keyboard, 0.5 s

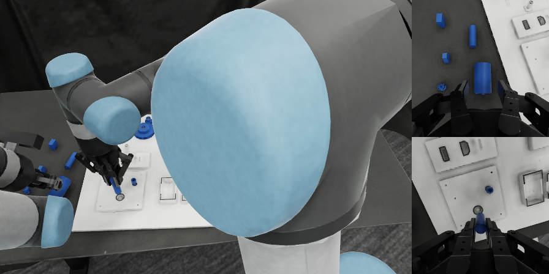R -211 633 454, 8 99 -8, 97 -10 -22, 15. L -369 651 452, 10 91 41, 98 0 -22, 44. Camera 726, 0 74 68, 100 0 0

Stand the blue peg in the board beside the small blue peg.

R> a1 f10 x14 L> x1
